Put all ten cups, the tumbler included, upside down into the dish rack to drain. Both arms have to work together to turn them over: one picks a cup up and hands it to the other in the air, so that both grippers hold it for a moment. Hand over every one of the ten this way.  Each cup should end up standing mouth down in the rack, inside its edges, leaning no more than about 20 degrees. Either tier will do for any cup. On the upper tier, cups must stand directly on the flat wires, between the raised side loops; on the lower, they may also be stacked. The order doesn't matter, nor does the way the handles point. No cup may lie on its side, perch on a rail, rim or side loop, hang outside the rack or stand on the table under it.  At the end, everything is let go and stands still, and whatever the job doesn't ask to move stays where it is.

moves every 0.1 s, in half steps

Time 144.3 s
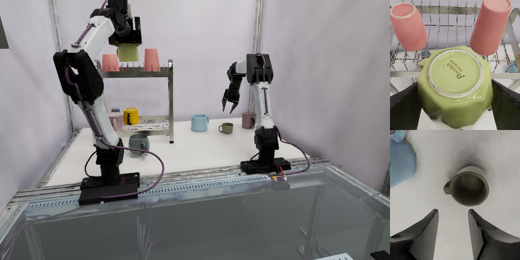C517 R549582598485590540596523483038 L430490530488514598599498513075

R545558447450516481500 L515410513534514498490
R542556444451514483500 L518408514535514496490
R539554436453514486500 L521410514534514491490
R537550438456512486500 L518412514535514490490
R536550439456512486500 L518414514535512490490
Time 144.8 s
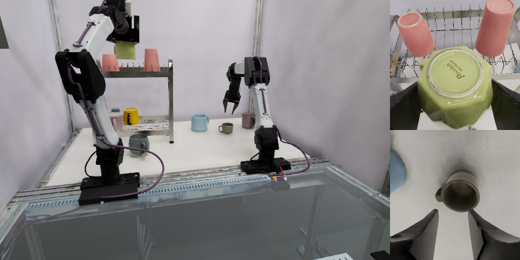C517 R552584601492593535596517477038 L428487531488513598599506511075

R535548444456512486500 L519414511535512490490
R534550443457512488500 L521414511536514487490
R532550434459510489500 L524414511536514484490
R529546427459510489500 L524416511536512484490
R526542429461508492500 L527418512535512483490
